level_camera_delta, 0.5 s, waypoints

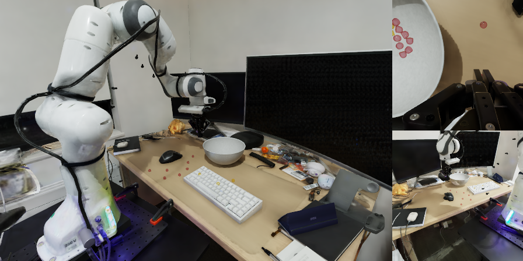R 8 393 1014, 2 100 -2, -85 3 52, 8. Camera 503, -1 34 94, 100 4 0

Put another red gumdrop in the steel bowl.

R599522419502498502492
